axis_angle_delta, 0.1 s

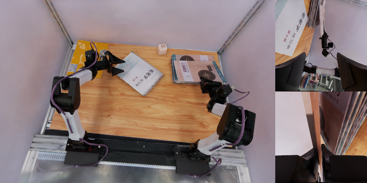R 440 -370 116, 95 4 -32, -32 -1 -95, 6. L 464 134 160, 44 -86 -25, 27 -14 95, 66. Camera -42 17 921, 41 1 -91, 7 -100 2

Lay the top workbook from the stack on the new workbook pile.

right position: -1.3 3.6 2.3; rotation: 0.32 0.12 0.94 8.9; gripper: 0.0
left position: -0.1 -2.0 0.1; rotation: -0.61 0.50 -0.61 5.1; gripper: 7.2
